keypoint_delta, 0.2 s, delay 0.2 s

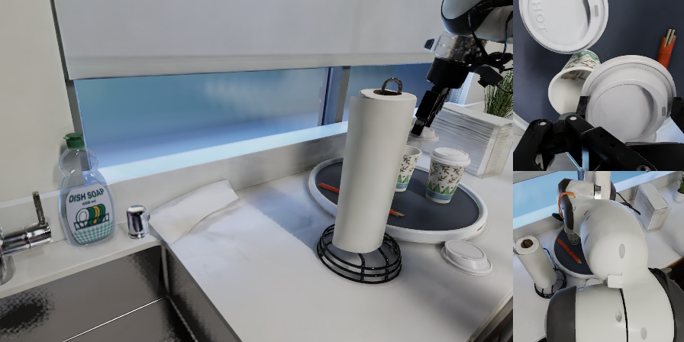R 407 210 758, -14 98 10, -62 -1 -78, 76. Camera 416, 2 41 91, 100 -5 0

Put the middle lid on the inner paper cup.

R502505560504501487513502507
